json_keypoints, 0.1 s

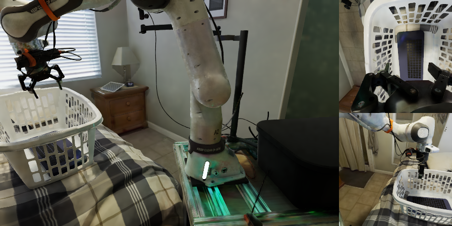R 601 -197 305, -14 -20 -97, 79 57 -23, 86. Camera 188 656 513, -9 -94 -34, -100 9 0
{"arm": {"points": [616.9, -173.3, 421.3, 558.7, -226.9, 316.8, 642.4, -167.1, 292.8]}}

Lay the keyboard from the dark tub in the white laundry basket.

{"done": true}
